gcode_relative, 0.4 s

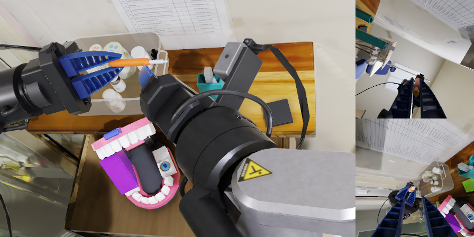R 434 16 256, 72 62 -32, -3 -43 -90, 31. L 483 98 227, 24 -97 8, 46 18 87, 11. Camera 151 -195 717, 42 31 -85, 14 -95 -28

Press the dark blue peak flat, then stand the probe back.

T1 G91 G1 X0.0 Y0.0 Z0.0 A0.0 B0.0 C0.0 S30.1
T2 G91 G1 X-9.3 Y-3.8 Z-7.8 A-4.8 B2.4 C0.9 S0.0
